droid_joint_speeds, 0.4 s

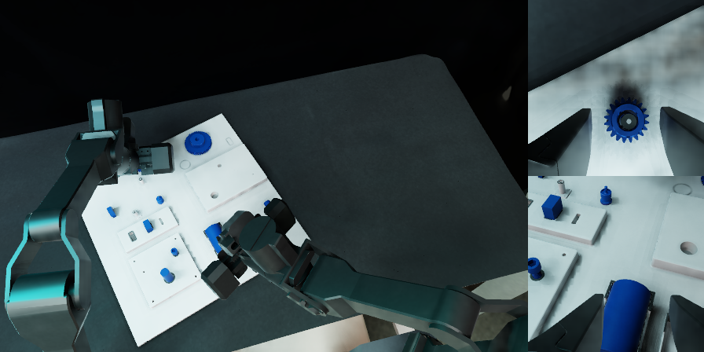R joints 45 83 35 14 9 5, 296 12 103, 69 48 -55, 57 -82 1, 30. L joints -8 129 97 -31 0 0, 532 179 33, 46 -6 -88, -14 -99 0, 32. Camera 20 -1 807, 47 -10 -88, -23 -97 -2

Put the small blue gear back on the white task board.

[0.00, 0.00, 0.00, 0.00, 0.00, 0.00, 0.65, 0.00, 0.00, -0.01, 0.01, -0.01, 0.00, 1.00]
